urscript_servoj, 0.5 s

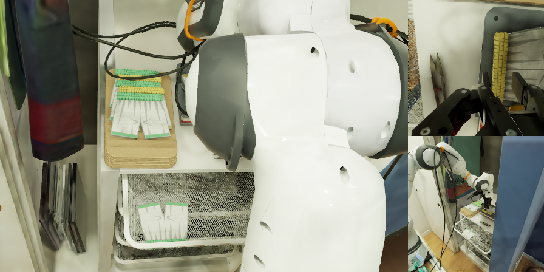R joints 7 31 -16 -107 10 137 72, 635 -78 97, -1 0 -100, 100 9 -1, 33. Camera -10 184 885, 55 -22 -81, -9 -98 20
servoj([0.1267, 0.5337, -0.2714, -1.8634, 0.1804, 2.3924, 1.2630])
rq_move(159)

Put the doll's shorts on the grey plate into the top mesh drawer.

servoj([0.1376, 0.5308, -0.2781, -1.8680, 0.1753, 2.3990, 1.2754])
rq_move(160)
